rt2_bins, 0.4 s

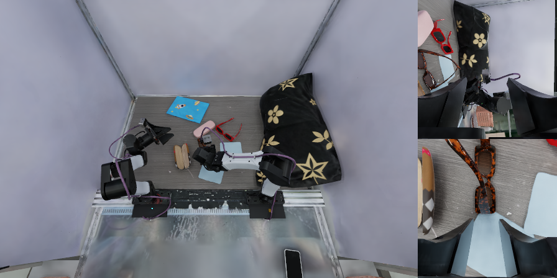R 218 7 68, 72 18 -67, 25 -97 0, 45. L 289 201 223, 63 -77 7, -12 -1 99, 72. Camera -179 -15 954, 50 1 -87, 0 -100 -1

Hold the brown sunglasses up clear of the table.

0 147 133 113 126 132 128 125 128 128 128 128 128 128 50
